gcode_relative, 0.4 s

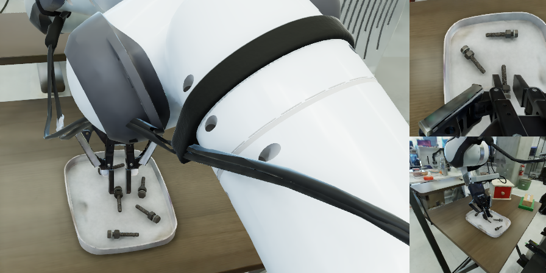R 568 134 29, -62 -2 -79, -1 100 -1, 22. Camera -97 213 690, 74 -22 -63, -17 -98 15

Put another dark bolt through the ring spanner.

G91 G1 X-0.6 Y0.0 Z-6.5 A0.0 B0.0 C0.0 S22.0
